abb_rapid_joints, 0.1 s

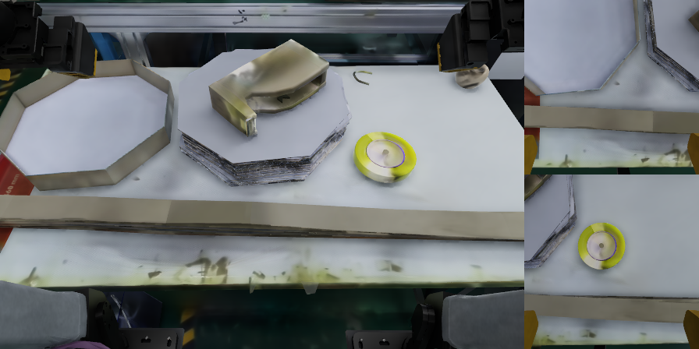R joints -13 76 98 -83 -6 -12, 275 -275 310, 49 0 -87, 1 -100 0, 93. L joints 13 78 98 -84 6 10, 274 279 299, 45 0 -89, 3 -100 1, 93. Camera -81 0 551, 61 1 -80, 1 -100 0
T_ROB_R: MoveAbsJ [-13.1,76.4,98.4,-83.0,-6.2,-11.8], vmax, fine, tool0;
T_ROB_R: g_MoveTo 93.0;
T_ROB_L: MoveAbsJ [13.4,77.7,97.8,-84.0,5.8,10.3], vmax, fine, tool0;
T_ROB_L: g_MoveTo 93.0;

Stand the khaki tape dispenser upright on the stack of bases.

T_ROB_R: MoveAbsJ [-10.5,76.6,97.6,-81.2,-4.6,-9.4], vmax, fine, tool0;
T_ROB_R: g_MoveTo 85.9;
